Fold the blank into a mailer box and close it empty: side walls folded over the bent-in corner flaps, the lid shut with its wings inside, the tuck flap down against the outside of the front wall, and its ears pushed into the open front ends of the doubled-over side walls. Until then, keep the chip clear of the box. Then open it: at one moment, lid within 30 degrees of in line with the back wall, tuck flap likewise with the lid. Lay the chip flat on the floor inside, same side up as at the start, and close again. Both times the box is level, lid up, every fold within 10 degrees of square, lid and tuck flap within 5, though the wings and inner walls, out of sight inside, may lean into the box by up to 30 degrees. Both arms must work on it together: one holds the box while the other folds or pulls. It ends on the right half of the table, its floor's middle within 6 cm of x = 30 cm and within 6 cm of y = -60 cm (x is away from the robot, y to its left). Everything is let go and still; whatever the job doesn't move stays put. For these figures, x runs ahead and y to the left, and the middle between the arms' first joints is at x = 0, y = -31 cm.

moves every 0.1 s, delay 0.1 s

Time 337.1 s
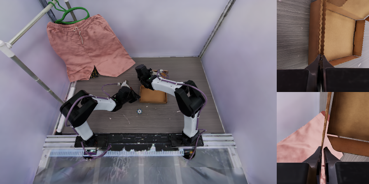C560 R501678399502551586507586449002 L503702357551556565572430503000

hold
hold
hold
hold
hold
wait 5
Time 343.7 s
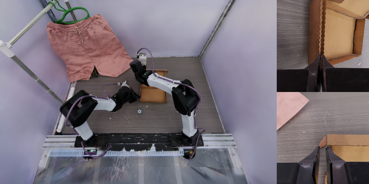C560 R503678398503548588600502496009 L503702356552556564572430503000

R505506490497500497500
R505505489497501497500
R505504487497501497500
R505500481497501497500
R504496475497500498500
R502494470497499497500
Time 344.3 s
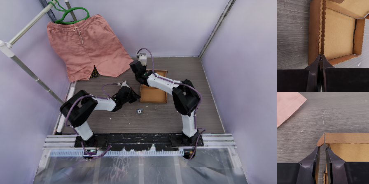C560 R504677396504548588600501495009 L503702356552556564572430503000

R502494468497498496500
R508499476497494488527
R515506483496490481527
R521511490495487475519
R523512492495486471500
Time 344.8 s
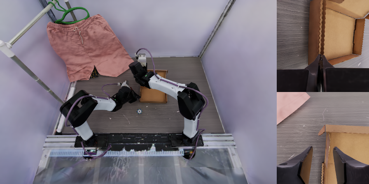C560 R505672390503547588600492501036 L503702356552556564572430503000

R523511493495485471500
R524509494495485471500
R525508495495485472500
R524507496495484472500
R523508496494484473500
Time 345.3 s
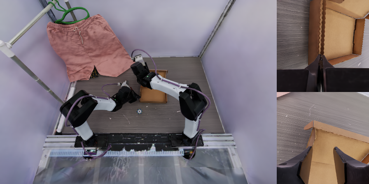C560 R512672390504548588591462516036 L503702356552556564572430503000

R522508496494483473500
R521509496494483474500
R521509495495483473500
R520508495495483474500
R519507496496483474500
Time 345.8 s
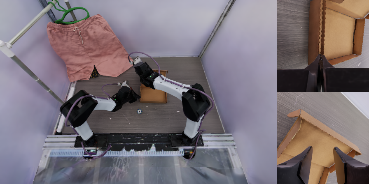C560 R519672390505550587572438532036 L503702356552556564572430503000

R518506498496483476500
R518505499497483476500
R517505500497483476500
R517505499497483476500
R516505499497483476500
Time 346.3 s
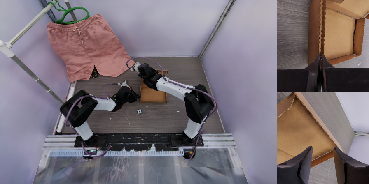C560 R526672390505551586545422543036 L503702356552556564572430503000

R517505499497483476500
R516505500497484477500
R515505500497485479500
R511505500497487483500
R509506499497488486500
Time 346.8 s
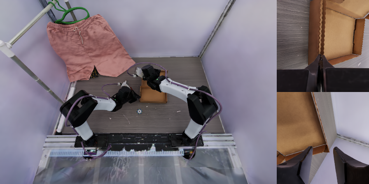C560 R533672390506551586516415550036 L503702356552556564572430503000

R508506498497490489500
R508508497497491490500
R508508497497491490500
R506508498497493493500
R504509497498495497500
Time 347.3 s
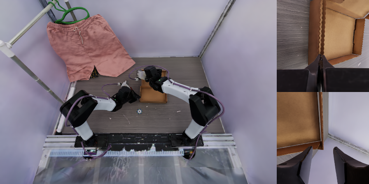C560 R536671390506552585501415552036 L503702356552556564572430503000

R502509497498498501500
R501510497498498501500
R500509497498498501500
R500509497498498501500
R500509497498498501500
R500509497498498501500
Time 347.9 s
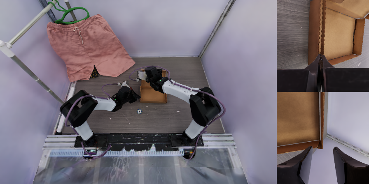C560 R536672390506552585500415552036 L503702356552556564572430503000

R500508498498498501500
R500505499
hold
hold
hold
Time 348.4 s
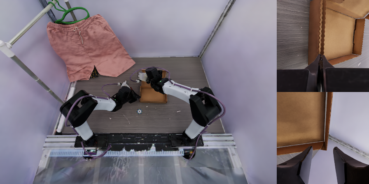C560 R536674389504553584500416553036 L503702356552556564572430503000

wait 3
R501503502495500499500
R501506503490500499500
R501504509488500499500
R498499515488500500500
R496502514491500500500
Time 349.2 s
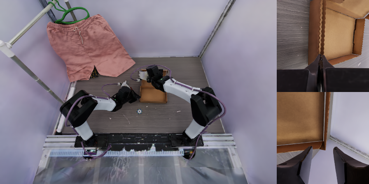C560 R537671392503557582501418557036 L503702356552556564572430503000

R496508508493500500500
R497515505494500499500
R497516508495500499500
R497517511496501499500
R498516514497501499500
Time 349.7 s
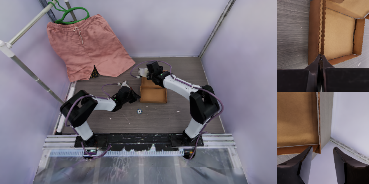C560 R537673394503561580501420561036 L503702356552556564572430503000

R497513515
R496510516
R494506515
R494505515
R494505515
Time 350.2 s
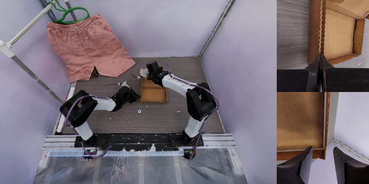C560 R538677396504562578501422562036 L503702356552556564572430503000

R495505515
R495505514
R495503511
R494502509500499500495
R494502508500500500495
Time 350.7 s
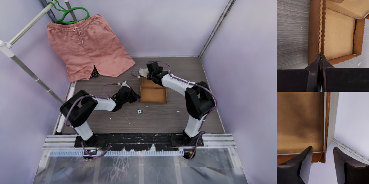C560 R538678398504562578501422562035 L503702356552556564572430503000

R494503507500500500490
R494504507500500500490
R494504507500500500490
R494504507500500500490
R494504506500500499490
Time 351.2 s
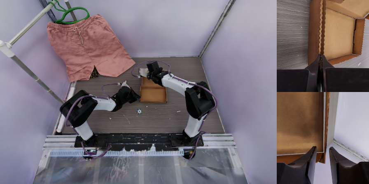C560 R538678398504562578502421562018 L503702356552556564572430503000

R495505506500500499491
R495504506500500499493
R497501504500500500495
R498498502500500500495
R500497501500500500495
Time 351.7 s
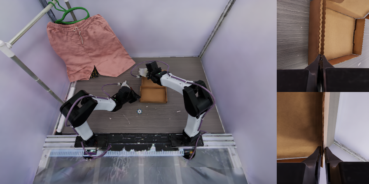C560 R537679400504562578502422562003 L503702356552556564572430503000

hold
hold
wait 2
R500501498499500499505
hold
hold
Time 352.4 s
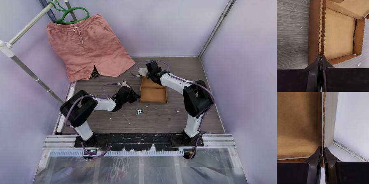C560 R537679400504562578502421562001 L503702356552556564572430503000

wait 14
R502497493
R503493487
R503488479
R503484471499501499500
R503482464
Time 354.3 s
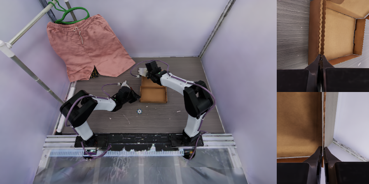C560 R536677397505562578501422562001 L503702356552556564572430503000

R504483461
R504487458
R505490456500502501500
R505494454
R505498453
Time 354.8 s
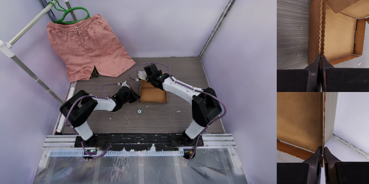C560 R536670384505561579501421562001 L503702356552556564572430503000

R504504453
R504508454500502502500
R504513456
R504517457500502502500
R503521461
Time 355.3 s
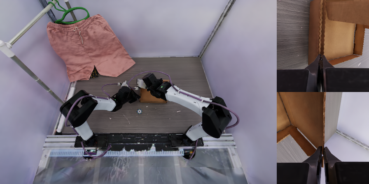C560 R535671368505561579501421561001 L503702356552556564572430503000

R503523465
R504520475499502502500
R504521479499501503500
R504521482499501503500
R503522482
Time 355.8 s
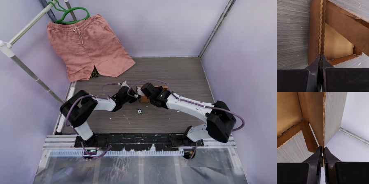C560 R535675358506560580502420560001 L503702356552556564572430503000

R501518486
R501516489
R502515491499500502500
R502515491
R502515492499499501500
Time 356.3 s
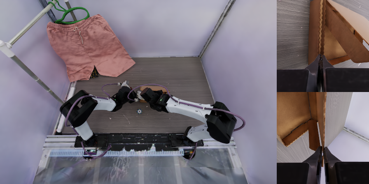C560 R535679354506561579501421561001 L503702356552556565572430503000

R502514492
R502512493
R502510494
R502508496
R502507497
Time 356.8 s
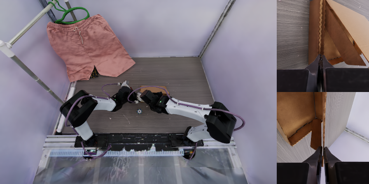C560 R535681353505562578501421562001 L503702356552556565572430503000

R502507497
R502507497
R502505498
R502502499
hold
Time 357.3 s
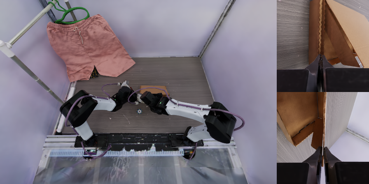C560 R535683352505562578501421562001 L503702357552556565572430503000

hold
R501498501
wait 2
R499498500 L498495497499501501500
R498498501501500501500 L496491495498502502500
R498505496501498502500 L487484496498503501500
